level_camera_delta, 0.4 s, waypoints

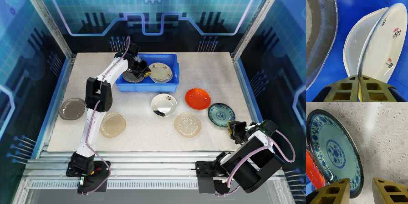R 403 813 316, -17 76 63, 19 65 -73, 27. L -24 777 648, 60 77 22, 70 -64 31, 3. Camera 846, 0 87 50, 100 0 0

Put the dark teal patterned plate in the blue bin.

R497507519499500499497 L505502504502500500497
